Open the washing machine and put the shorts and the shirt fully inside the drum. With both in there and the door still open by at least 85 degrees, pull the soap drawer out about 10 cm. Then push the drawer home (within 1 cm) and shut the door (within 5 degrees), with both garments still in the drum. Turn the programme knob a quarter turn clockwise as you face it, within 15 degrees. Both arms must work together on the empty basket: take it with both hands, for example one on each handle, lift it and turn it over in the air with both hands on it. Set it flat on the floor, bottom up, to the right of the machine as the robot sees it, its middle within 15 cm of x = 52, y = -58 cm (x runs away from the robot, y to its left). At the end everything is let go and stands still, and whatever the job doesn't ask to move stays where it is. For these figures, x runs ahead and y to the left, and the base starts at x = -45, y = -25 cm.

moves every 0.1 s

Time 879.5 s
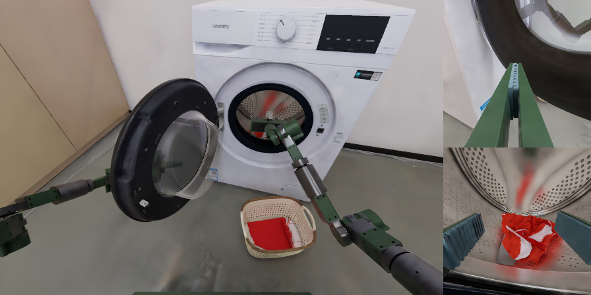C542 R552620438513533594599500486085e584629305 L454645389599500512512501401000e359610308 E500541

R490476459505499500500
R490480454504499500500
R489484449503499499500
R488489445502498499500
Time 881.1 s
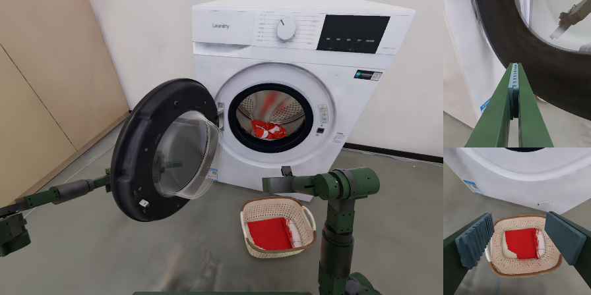C542 R550633349500580560600498503062e571648273 L454645389599500512512501401000e359610308 E500541

R523556482482500497500
R525557484482500496500
R525557485482499496500
R523553486484500497500e507507482
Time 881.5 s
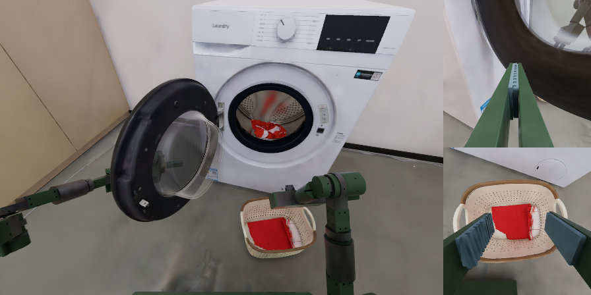C542 R559657342504593536600494505062e576652265 L454645389599500512512501401000e359610308 E500541

R522549486485500497500e503505483
R516538489488500498500
R511527492491500499500
R507514496495500499500
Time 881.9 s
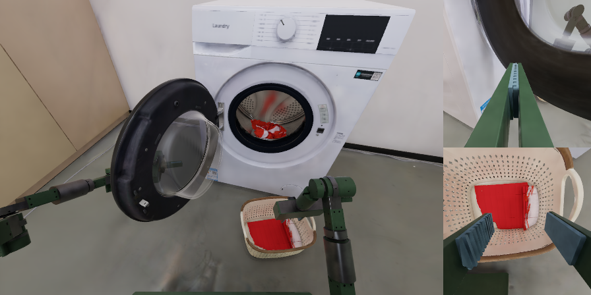C542 R565672338506598521599492507062e578653260 L454645389599500512512501401000e359610308 E500541

R503503499
hold
hold
R503507502500500499500
R505515503499500497500
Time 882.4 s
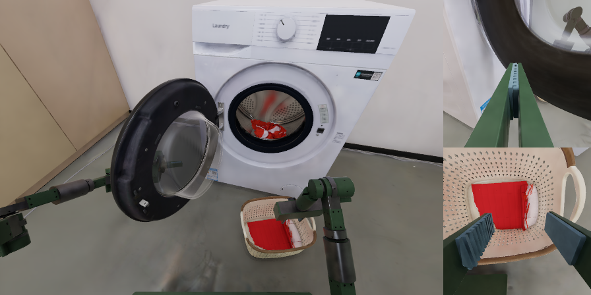C542 R566674338508598520599491507062e579653260 L454645389599500512512501401000e359610308 E500541

R509530504497499495500
R512542506496499493500
R515549506495499492495
R516553507495499492495
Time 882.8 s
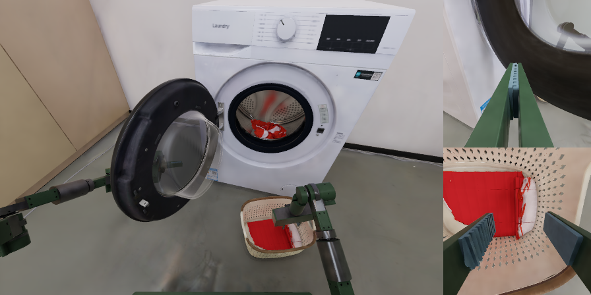C542 R571693341517597514598481510058e582654258 L454645389599500512512501401000e359610308 E500541

R515550507496499494500
R513546506497499496500
R510535504
R506525503
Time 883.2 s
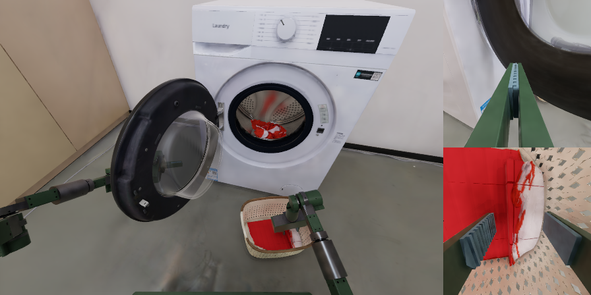C542 R576711343522597511596476512057e584655257 L454645389599500512512501401000e359610308 E500541

R503513501
R501503499
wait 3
R501502500
R501504501
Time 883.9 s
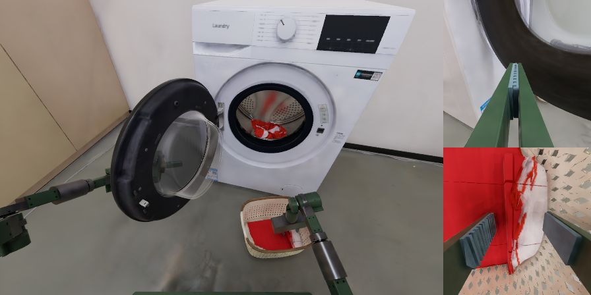C542 R577713343523597511596476512057e584655257 L454645389599500512512501401000e359610308 E500541

R502504501
R501503500
R501504500
R501504500
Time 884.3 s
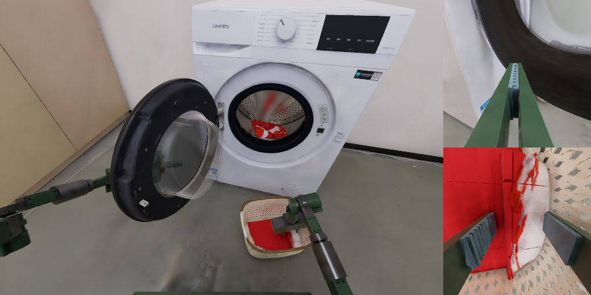C542 R577715344523597511596476512057e585655257 L454645389599500512512501401000e359610308 E500541

R501504500
R501504500
R501504501
R501504501
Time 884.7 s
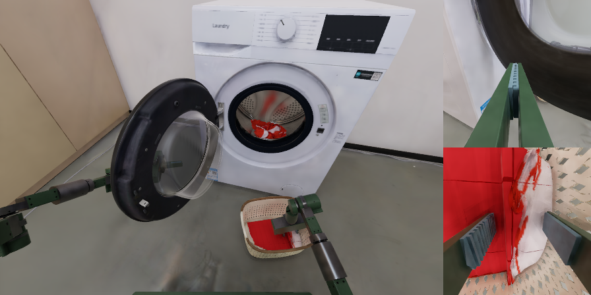C542 R577716344523597511596476512057e585655256 L454645389599500512512501401000e359610308 E500541

R501504500
R500500500
R500500500
hold
R500500500
R500499500
R500498499
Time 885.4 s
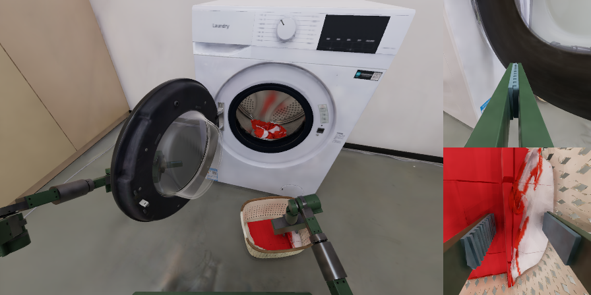C542 R577717344522597511596476512056e585655256 L454645389599500512512501401000e359610308 E500541

hold
R501500500500500500460
R501500500500500500460
R501500500500500500460
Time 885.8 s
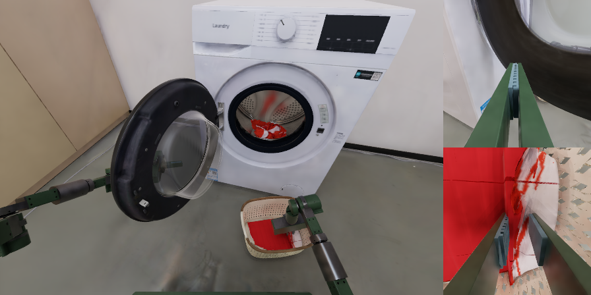C542 R578716344522597511596476512019e585655256 L454645389599500512512501401000e359610308 E500541

R500500500500500500478
R500500500500500500485
R500500500500500500485
R500500500500500500485
R499494500
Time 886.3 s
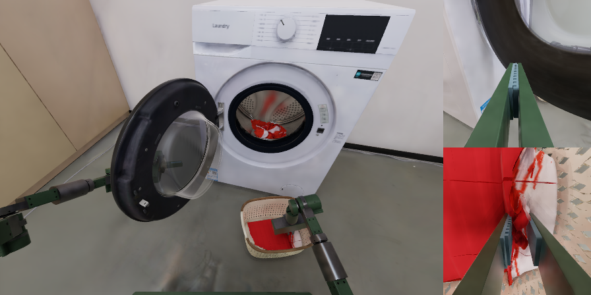C542 R578716343522597511596476512016e585655256 L454645389599500512512501401000e359610308 E500541

R497488500501500502490
R495475500503499504490
R494465499504499504490
R492454499505500505490
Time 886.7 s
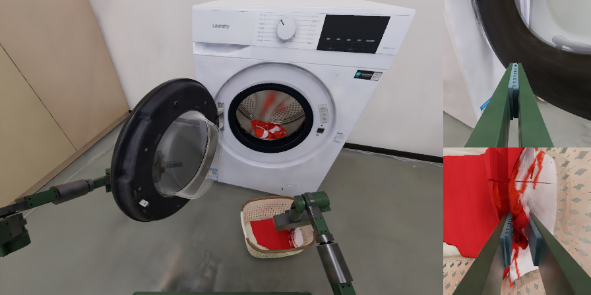C542 R576704343517597516597481511016e585655255 L454645389599500512512501401000e359610308 E500541

R490446500506500507490
R489443500506499508490
R489441500506499507490
R489441500507500507490
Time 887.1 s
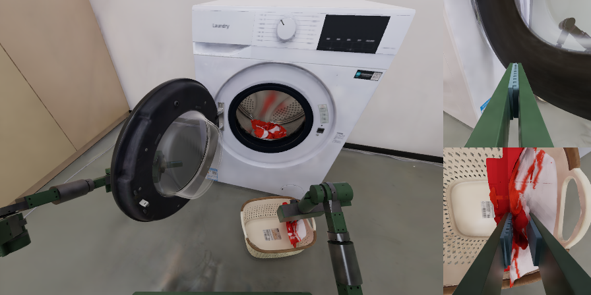C542 R571679342507597524599490511016e584654258 L454645389599500512512501401000e359610308 E500541

R488441501507499508490
R486443503508500506490
R484442506510501505490
R479443511512502504490
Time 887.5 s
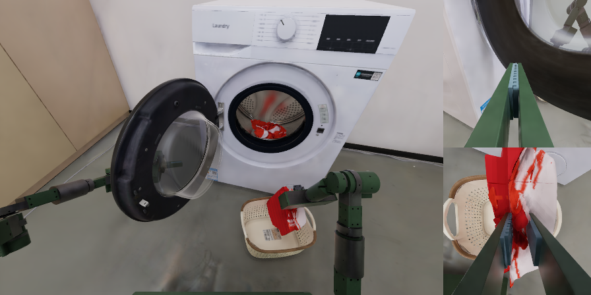C542 R565654344498593537600498510016e578651267 L454645389599500512512501401000e359610308 E500541

R475444515514503503490e471488521
R471445518516503502490e467487517
R469445520517504501490
R469445520518505500490
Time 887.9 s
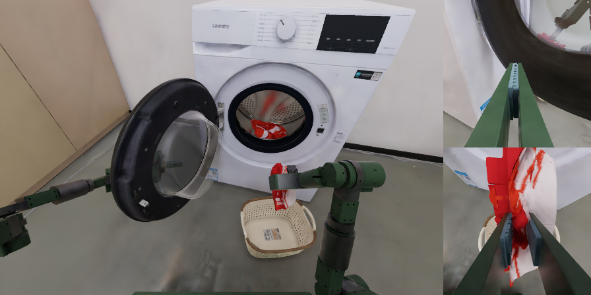C542 R553631352500581558600498503016e566645275 L454645389599500512512501401000e359610308 E500541

R470445520518504500490
R470445520517504500490
R469445520517505501490
R472449518516504501490
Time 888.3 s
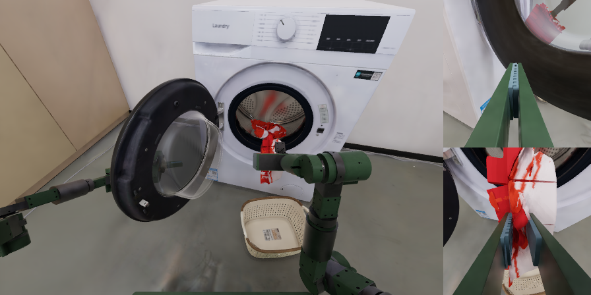C542 R540607361504564577600499495016e558638283 L454645389599500512512501401000e359610308 E500541

R475454516515503500490
R481466512511502500490
R486475509508502500490e504488519
R493487505504501500490e507493516
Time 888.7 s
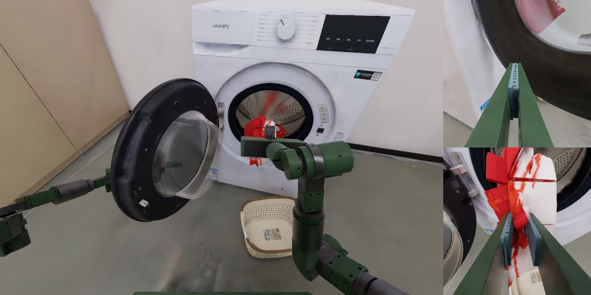C542 R532594366507551586600500492015e555633289 L454645389599500512512501401000e359610308 E500541

R500496501
hold
hold
hold
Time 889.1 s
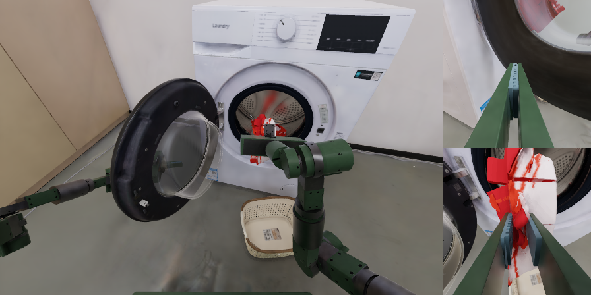C542 R532593366507551586600500492015e556633291 L454645389599500512512501401000e359610308 E500541

R502500507502501500490
R504499514504501499490
R508499528509501499490e528507507
R511498539513501499490e537510506
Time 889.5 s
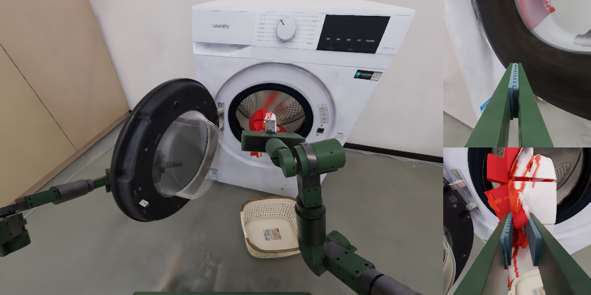C542 R534592373508544590600501490015e562634291 L454645389599500512512501401000e359610308 E500541

R516498549514502498490
R518499556516502498490
R517500557514501498490
R516501556510501498490
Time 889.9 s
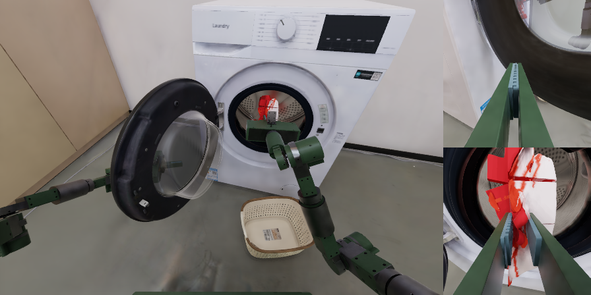C542 R542592399512521597599500488016e578637293 L454645389599500512512501401000e359610308 E500541

R514503556507501499490
R513503556504501499490e507489515
R513502555503500499490e503486517
R511503554503500500490
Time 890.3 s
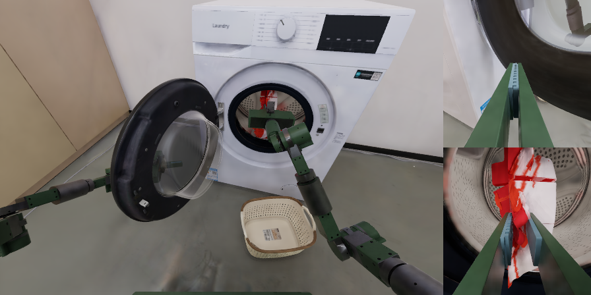C542 R547594423512515598599500488016e582632300 L454645389599500512512501401000e359610308 E500541

R512503554503500500490
R511502555
R510507550
R509510544
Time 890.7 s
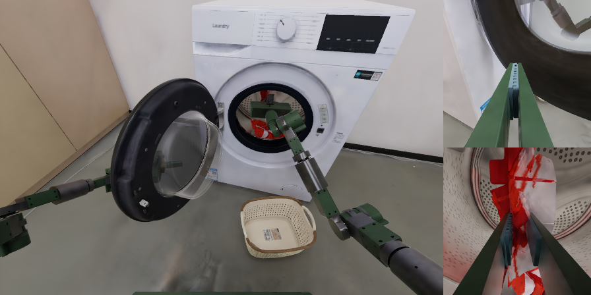C542 R551597446512513599599500488016e583624309 L454645389599500512512501401000e359610308 E500541

R506517534499500500490e490486510
R503524526497500500490e488490506
R500531519495499500490
R500534515495499501490
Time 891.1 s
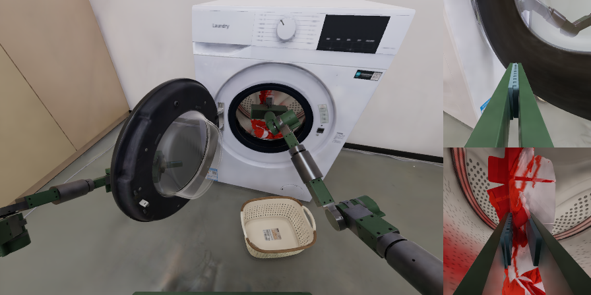C542 R554609457512518598599499488016e580619313 L454645389599500512512501401000e359610308 E500541

R500533513495500501490
R499530512495500500490
R499523510496499500490
R500516507497499500490e491495501
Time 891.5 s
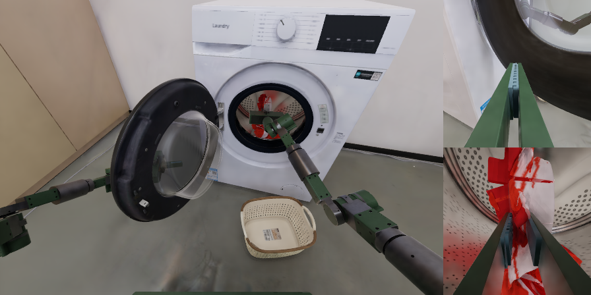C542 R554621461511524596599499489016e579616315 L454645389599500512512501401000e359610308 E500541

R500509503498500501537e490499499
R499504500499500501537
R499501500500500500525
R500500500500500500505
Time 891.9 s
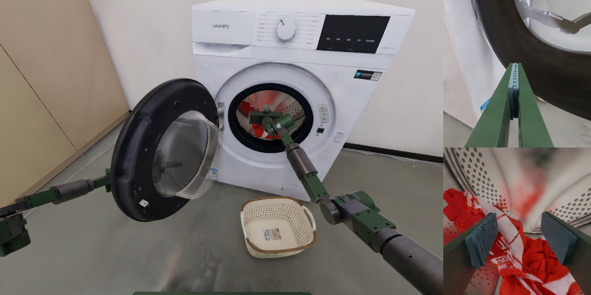C542 R553622462510525596599499489052e577615315 L454645389599500512512501401000e359610308 E500541

hold
hold
hold
R500499495
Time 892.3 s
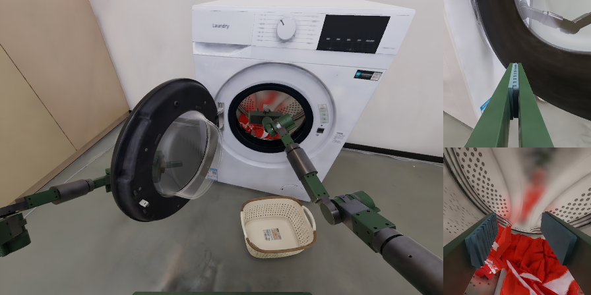C542 R553621462510525596599499490052e577616314 L454645389599500512512501401000e359610308 E500541

R499497489
R498495478500501500500
R497493469
R496492460499501500500
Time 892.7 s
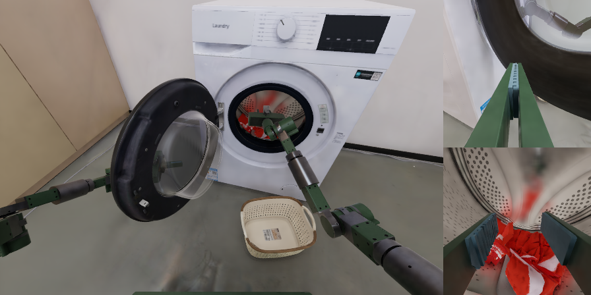C542 R551618451511525596599499489052e577624308 L454645389599500512512501401000e359610308 E500541

R497491455498502500500e493527473
R495491452e491526471
R494491450499501501500
R492492448
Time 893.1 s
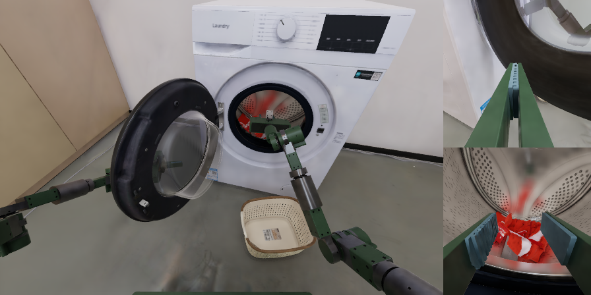C542 R550613430513527595599500486052e574635296 L454645389599500512512501401000e359610308 E500541

R490493446500499500500
R488494442500498500500
R487494440501498500500
R485490445502498502500
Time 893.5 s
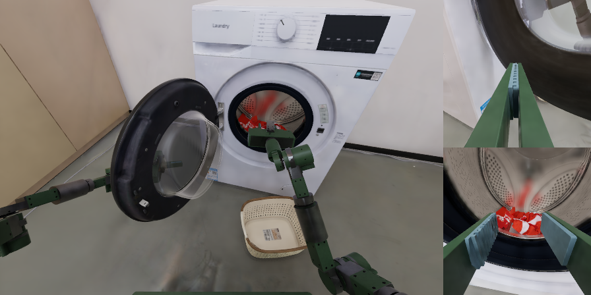C542 R545609405511525596599500489052e571643282 L454645389599500512512501401000e359610308 E500541

R484487449502498505500
R481475462505499512493e479506475
R480465473507500517493e474500484
R477453484509500523488
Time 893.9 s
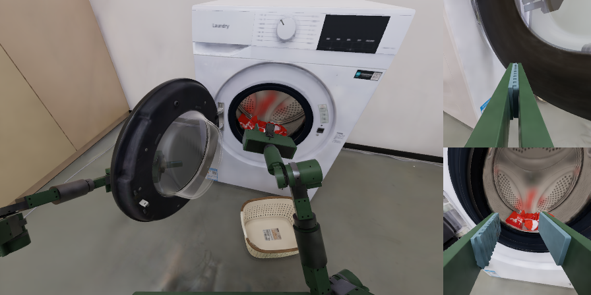C542 R537599391506520598598516490046e564646273 L454645389599500512512501401000e359610308 E500541

R476444494510500527490
R476441497510501528488
R476441497511501529490e473481515
R473444500510500529488e479479519
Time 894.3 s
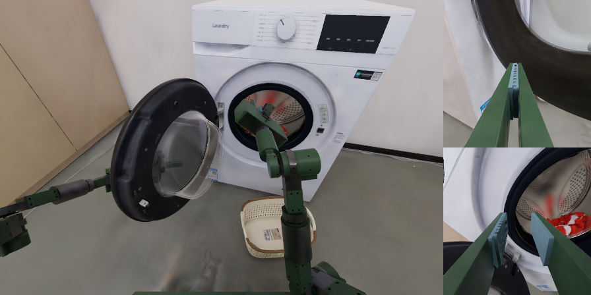C542 R526572389502504600578563496025e548638276 L454645389599500512512501401000e359610308 E500541

R474445504510500527490
R470452511508500527491
R468459518506499526493e477471520
R465464524506498526493e488471529
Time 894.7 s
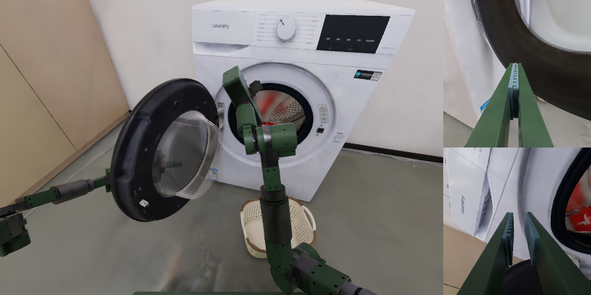C542 R513553396503494600545589504012e537626283 L454645389599500512512501401000e359610308 E500541

R465468529505498525495
R467471529504497523500
R469472526504498521500e503468536
R476479521503499516492e506473531
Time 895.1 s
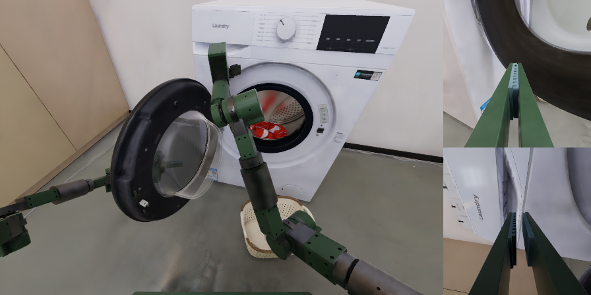C542 R499541408503488599511599511004e535614295 L454645389599500512512501401000e359610308 E500541

R483482515503499511492
R492491507502499505500
R498497501e503497505
Re504499504
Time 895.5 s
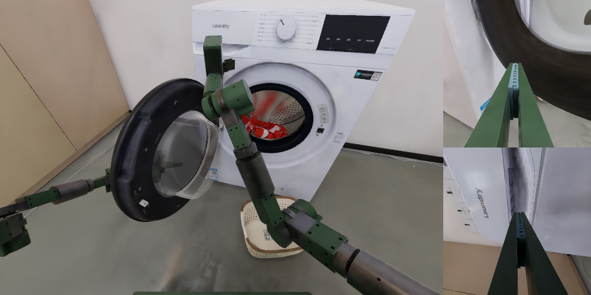C542 R496539411503486599505599513000e536609299 L454645389599500512512501401000e359610308 E500541

hold
hold
hold
R500499502
R501499505
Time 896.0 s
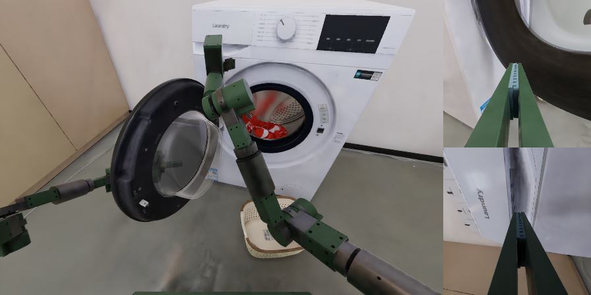C542 R496538411503486599505599514000e537609301 L454645389599500512512501401000e359610308 E500541

R503498510e514492517
R505497514499500501500e517489521
R507496514
R505498513
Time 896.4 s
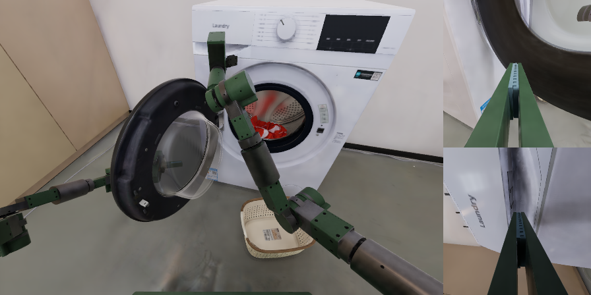C542 R498537416504487599504599513000e541606306 L454645389599500512512501401000e359610308 E500541

R504499512
R504499511e510493511
R503499511e511493512
R504500511
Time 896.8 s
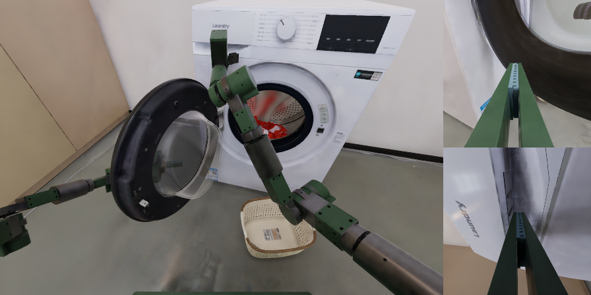C542 R499537421504487599504599513000e544603310 L454645389599500512512501401000e359610308 E500541

R503500509
R502499507
R502500504
R501500501
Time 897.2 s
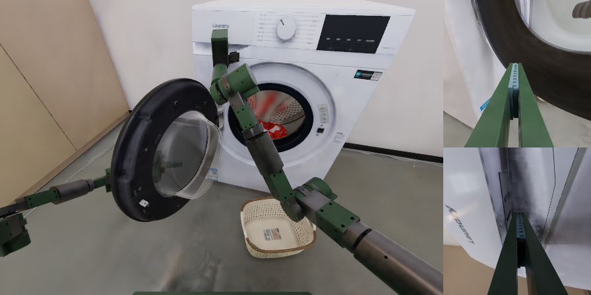C542 R500537424504487599504599513000e545602311 L454645389599500512512501401000e359610308 E500541

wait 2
R500499500
R500497500
R500496500
R500496500
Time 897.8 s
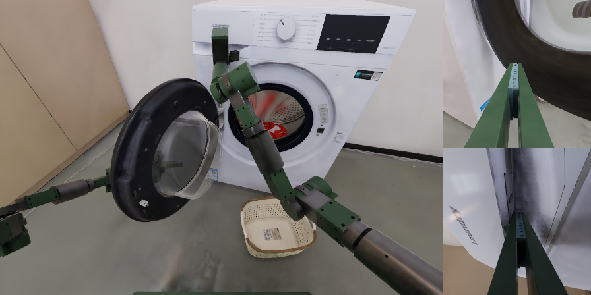C542 R500536424503487599504599513000e545602311 L454645389599500512512501401000e359610308 E500541

R500496500
R500496500
R500496500
R500496500
